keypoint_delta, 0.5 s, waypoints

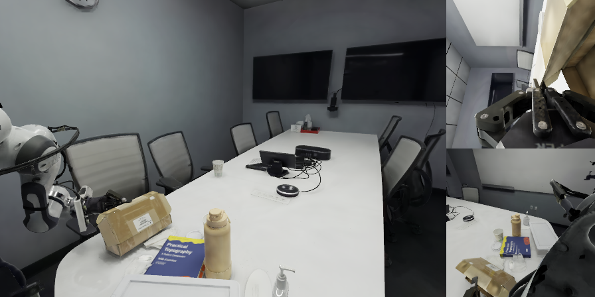R -420 474 860, 99 -2 16, 2 100 0, 3. Camera 638, 0 26 97, 100 1 0

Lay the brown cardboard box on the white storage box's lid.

R544434475501508499501499499
